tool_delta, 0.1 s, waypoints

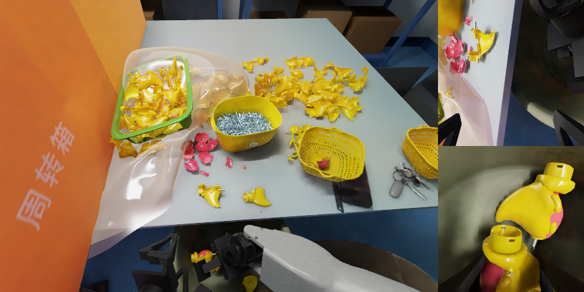R 18 689 59, -28 96 -6, -42 -6 91, 48. L -82 482 50, 25 59 77, 18 76 -63, 89. Camera 537, 1 82 58, 100 -1 0

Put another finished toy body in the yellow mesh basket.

R504504487499502499492 L500500500499501500501
